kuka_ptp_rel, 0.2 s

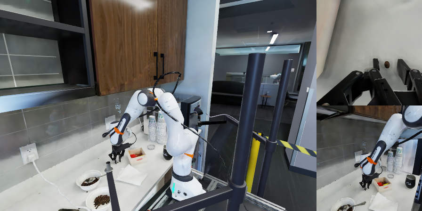R joints -1 29 8 -124 -9 153 23, 553 72 12, 0 0 -100, 17 99 0, 30. Camera -380 715 771, 60 -76 -25, -79 -62 0

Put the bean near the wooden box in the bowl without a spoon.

PTP_REL {A1 -0.06, A2 -0.24, A3 0.06, A4 -0.13, A5 0.04, A6 -0.11, A7 -0.12}
GRIP(0.0)
